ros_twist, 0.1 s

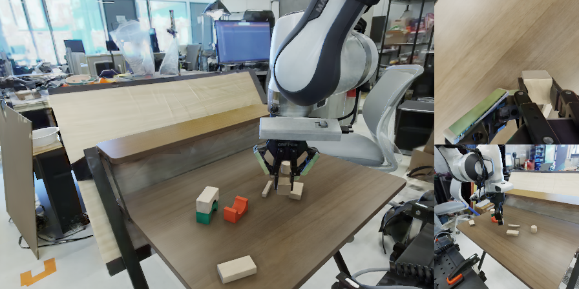R 574 9 61, 3 0 -100, 68 73 2, 29. Camera 227 426 369, 77 -53 -37, -58 -81 -4

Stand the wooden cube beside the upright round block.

twist: {linear: {x: 0.163, y: -0.188, z: -0.016}, angular: {x: 0.00, y: 0.01, z: -0.54}}
gripper: {position: 0.000}
